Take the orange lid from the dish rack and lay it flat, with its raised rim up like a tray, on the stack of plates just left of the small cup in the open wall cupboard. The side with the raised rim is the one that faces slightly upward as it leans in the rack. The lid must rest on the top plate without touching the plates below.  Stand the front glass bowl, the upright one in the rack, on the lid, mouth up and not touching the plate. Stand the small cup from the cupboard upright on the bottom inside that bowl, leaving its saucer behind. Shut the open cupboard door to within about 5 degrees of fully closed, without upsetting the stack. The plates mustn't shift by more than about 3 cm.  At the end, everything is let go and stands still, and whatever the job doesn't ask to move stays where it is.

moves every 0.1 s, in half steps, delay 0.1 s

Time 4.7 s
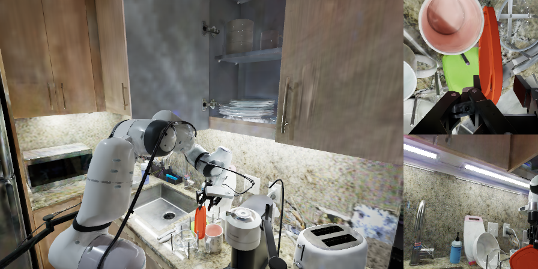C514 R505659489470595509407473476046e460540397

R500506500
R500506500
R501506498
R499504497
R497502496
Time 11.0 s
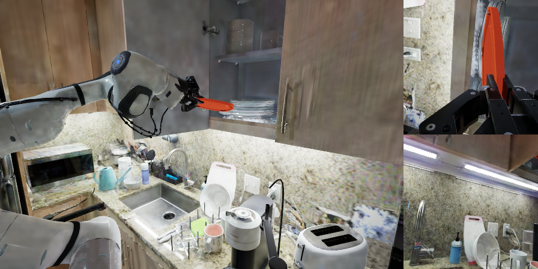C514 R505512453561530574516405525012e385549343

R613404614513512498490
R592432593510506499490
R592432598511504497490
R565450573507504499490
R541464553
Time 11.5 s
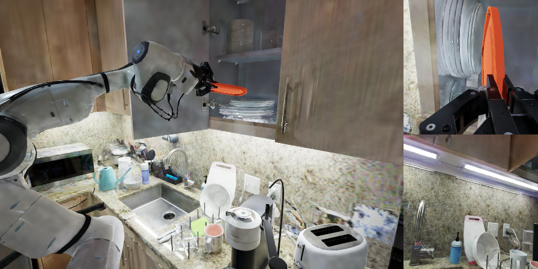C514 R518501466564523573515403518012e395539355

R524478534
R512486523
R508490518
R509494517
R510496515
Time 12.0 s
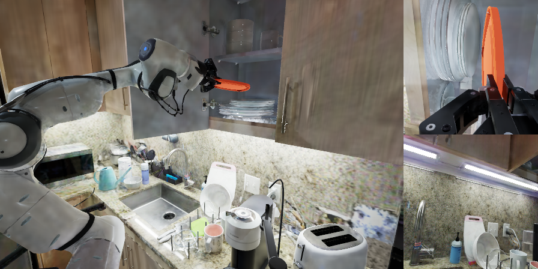C514 R521498470565522573514402517012e400536358

R510498510
R509498505
R503498502
hold
hold
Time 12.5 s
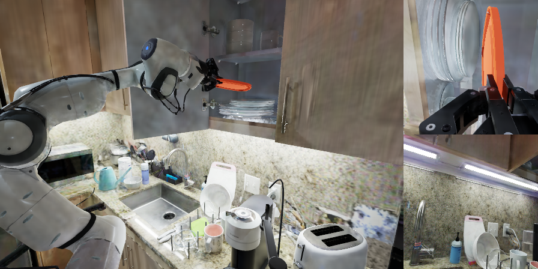C514 R523497472566523572516403517012e401536361

hold
R497502498
R497502498
R497502498
R497502498
R497502498
R498502499
R518506521
R536512546501498498490
R553514564
R569512578
R577506583504500497490
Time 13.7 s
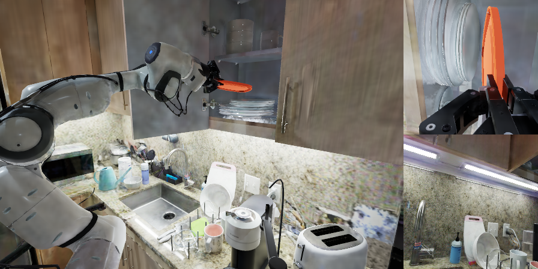C514 R525499477565522572514403517012e405534362

R578500581
R576498582505498498490
R575496583505498498490
R571494581507498499490
R568500575507498499490
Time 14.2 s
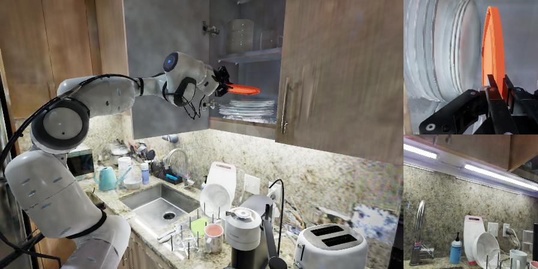C514 R539503492567521572513402516012e419530372

R561504567506498501490
R552504554504498500490
R540500543
R530500533
R523502524
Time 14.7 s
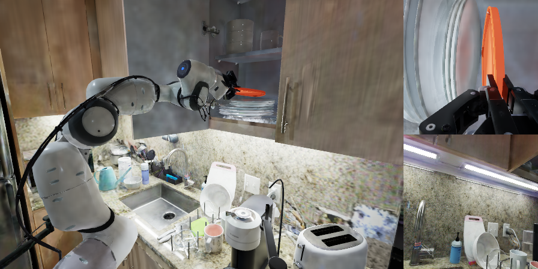C514 R547506502567520572512402515012e431529377

R519506520
R516508516
R515508513
R514506512
R514506512
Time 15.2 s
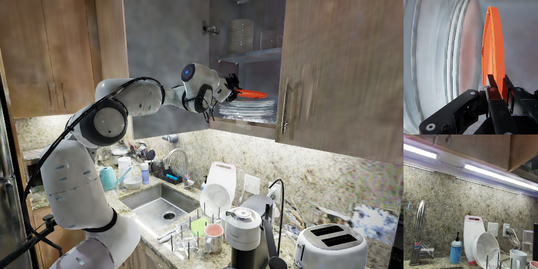C514 R550509505566519572512402515012e435530379

R513504510
R509502508
R507498504
R505496503
R504494500
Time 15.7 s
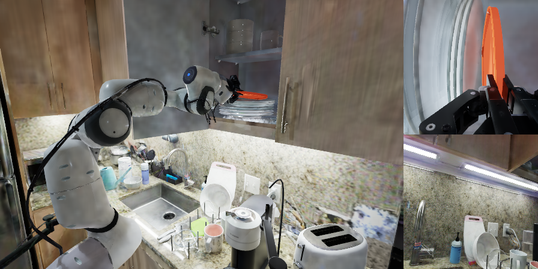C514 R551510506566519572512402515012e437530380

R504494500
R504494500
R504496500
hold
hold
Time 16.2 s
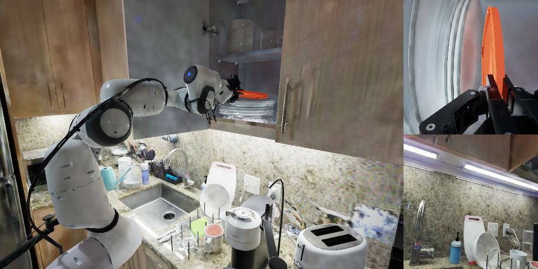C514 R551509506566519573512402514012e437530380

hold
hold
R498504499490500510526
R498508499477500521526
R497508496467500530525
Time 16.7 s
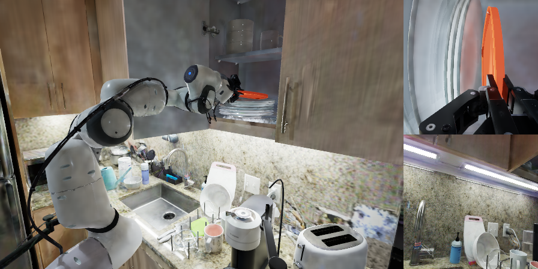C514 R551510507565524572516403518022e439530380

R497504494463500534516
R493504492462500536506
R492504489462500536500
R480500475470500529500
R466500463477500521500
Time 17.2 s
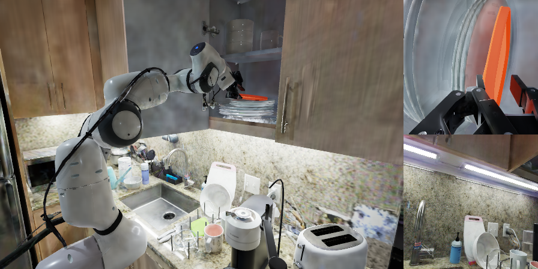C514 R551511506558550564533413537038e444531382

R449498460484498516500
R452504471489498512500
R450506467491496511500
R461512471492498509500
R461510471494498506500
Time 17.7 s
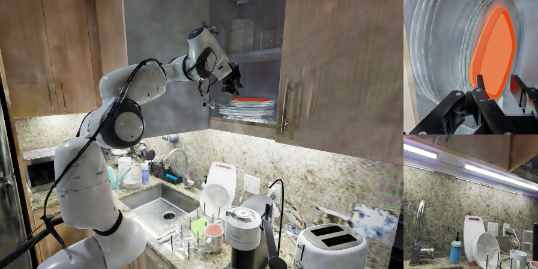C514 R546508499555558560539418543038e445530379

R464510475495498504500
R464508475
R465504476
R469506478494498499500
R472508480495496497500
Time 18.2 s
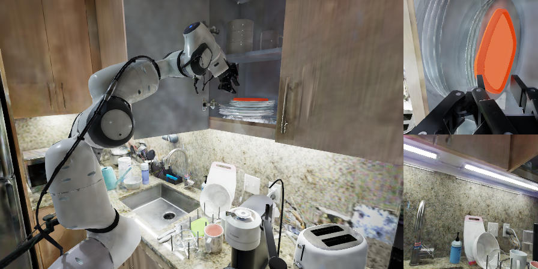C514 R542505494555558560541419542038e439529377

R474510481497496498500
R474508481496496500500
R476506482
R479508484496496500500
R482512487496494500500
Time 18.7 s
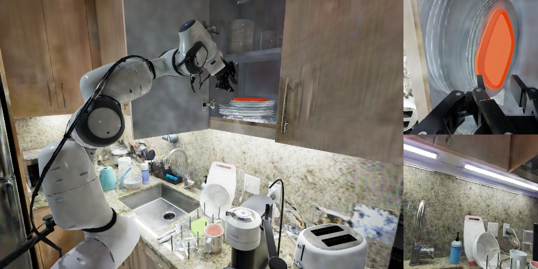C514 R539504492556557560540418541038e435529377

R484516491496494500500
R485516494495494502500
R487516495495494502500
R487514495496494503500
R489512496497496501500
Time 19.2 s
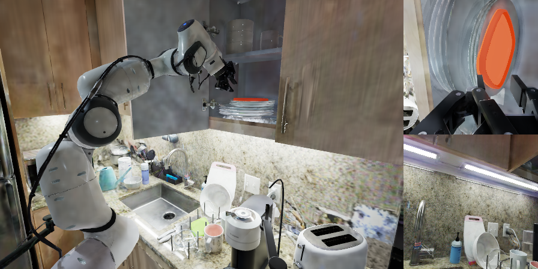C514 R538504491555558560540419542038e433529377

R491508495
R495506497
R498504499
hold
hold
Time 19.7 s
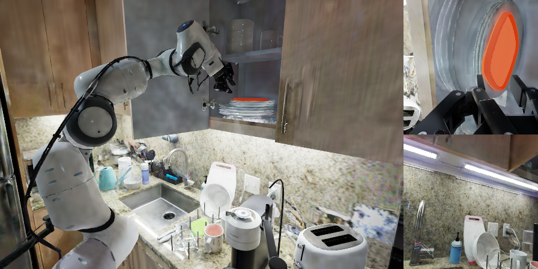C514 R537506491555559560539419544038e431529376

hold
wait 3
R486506476497494496492
R473514450493492492492
R461520427491490488494
R464516438491494488500
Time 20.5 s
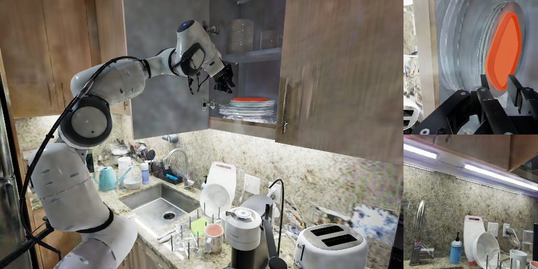C514 R535507486553559562536419547030e427529374

R458526435490494485500
R456538432488492484500
R454548423486490483500
R465540439491494488500
R468550443489492487500
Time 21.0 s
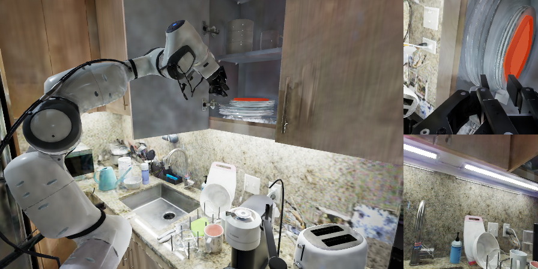C514 R528510476553559561527420554030e415531369

R469562448488490484500
R469576446485486482500
R478560458490490485500
R478566462488490484500
R478572465486488483500
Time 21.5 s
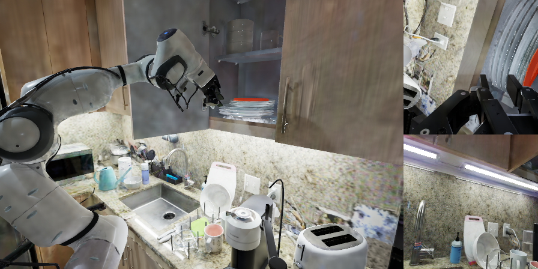C514 R522521466552561560516424563030e403535362

R477586467482486483500
R482568474487488486500
R482570474487488486500
R482574474486486483500
R482584471485484482500
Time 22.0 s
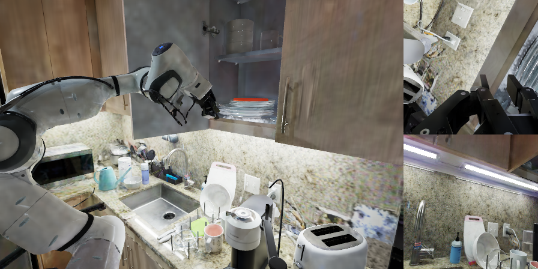C514 R518534461550563559505430571030e397538356

R485566478489488487500
R483570477487488486500
R482574479486488485500
R479584477484486484500
R485566482487490486500
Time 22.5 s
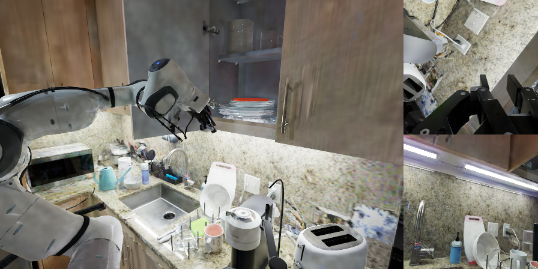C514 R515547457549565557496436577030e393541351

R483568481487492486500
R482572483486492483500
R479584484484490484500
R484566488487494486500
R483570490486496485500
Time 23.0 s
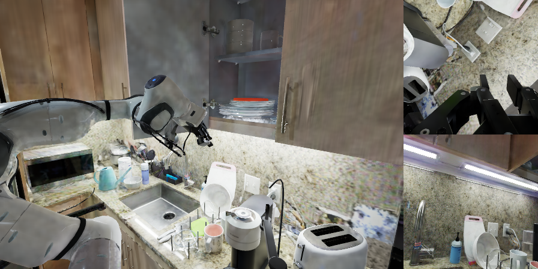C514 R511563454548568555487443581030e389544346

R482574492485496482500
R479586493483496481500
R483568493486498483500
R482568495486498485500
R480572498486500485500
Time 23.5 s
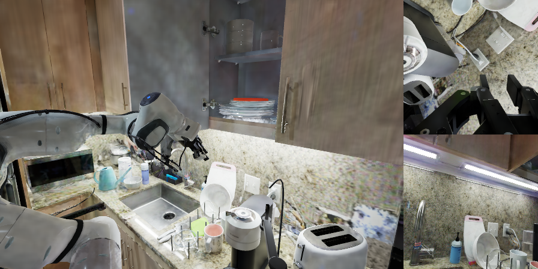C514 R507575453550570552483449584030e386547344

R478582502484500484500
R484564500488502484500
R483566502488504484500
R479568504489506487500
R475580509489506487500
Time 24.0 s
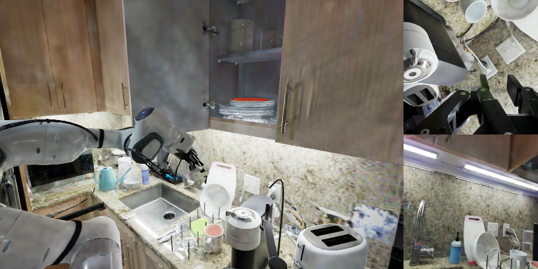C514 R503590453553572546480458588030e383550344

R482560508491506488500
R480564507491506488500
R480566507491506488500
R476578510490506485500
R484560507493506487500
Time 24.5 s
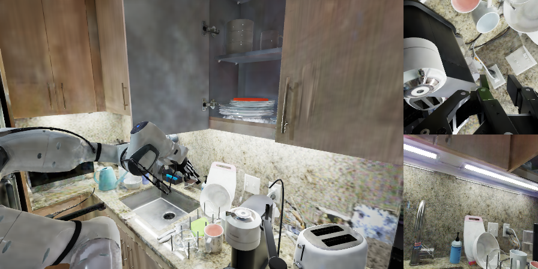C514 R499603454555573541480464591030e381551345

R483564509493506487500
R483568509491506488500
R479580513491508488500e478520536
R486562513492506489500e480518535
R488564514493508487500
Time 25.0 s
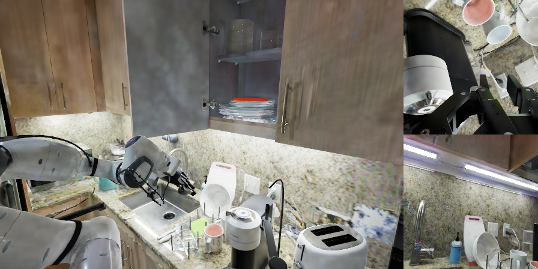C514 R493618455560573533481472594030e378554348

R486568513495508488500
R481580513493510487500
R486562513497508489500
R486564513498510487500
R484568512499512486500
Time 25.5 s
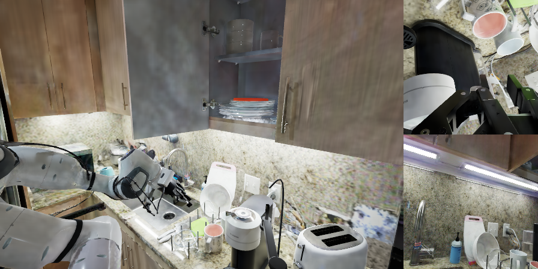C514 R490630456564572527484478596030e375558354

R481578514498514483500
R486558513499510486500
R485558514501514482500
R483562518503516483500
R478576520502520480500
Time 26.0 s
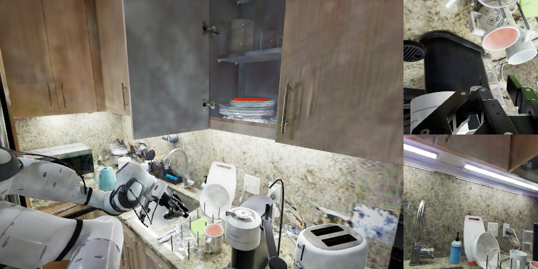C514 R486644455569569520491481598030e370565359

R484558516503516483500e456590530
R485562514502520480500
R484568512503524479500
R480576512504526477500
R486562513505522480500
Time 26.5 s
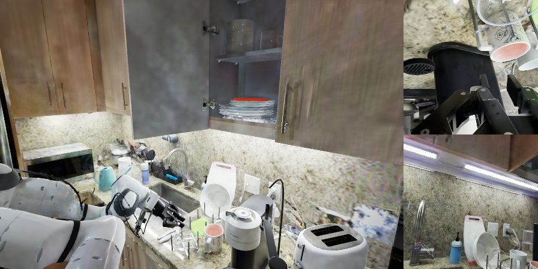C514 R481658456577563511502481598030e363579363

R490554513505518480500
R493546512503516483500
R493546512503516486500
R492542514502514488500
R492538514502512488500
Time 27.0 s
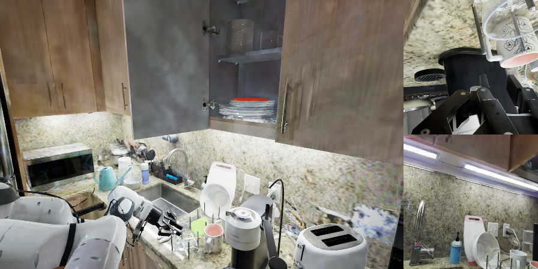C514 R479666455582557504510479597030e360592364

R495534513501510489500
R496530511503508490500
R496528511503508490500
R495528509502506492500
R492528509500506491500
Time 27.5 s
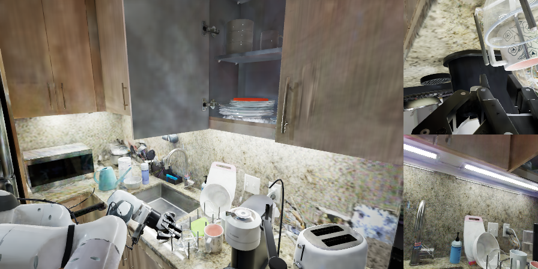C514 R478670456584554500515478596030e359598365

R495524509501504494500
R497518510501504494500e501512514
R500514509501502494500e501508514
R500512509
R500510509
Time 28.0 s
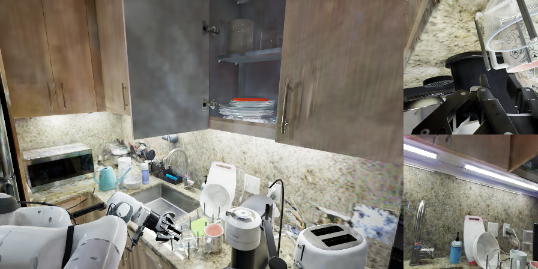C514 R477672456585553498517477596030e359600365

R498510508
R498510508
R500506504
R501502503
hold
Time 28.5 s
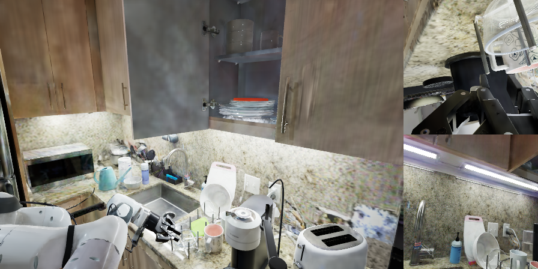C514 R477674457586552498517477596030e359600367

hold
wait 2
R515520502500496500500
R527538501500494500500
R531542502500494500500
R530546501
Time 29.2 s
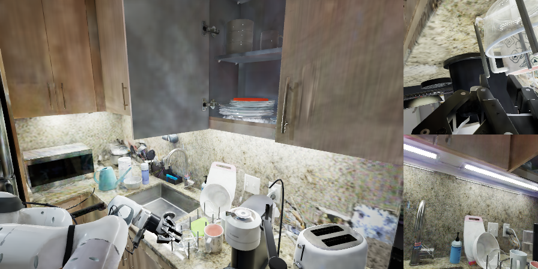C514 R479677456586551498515478596030e359602369

R519544504
R510540506505496503500
R502532508505496503500e504500518
R501526507505496503500e505498516
R501522507
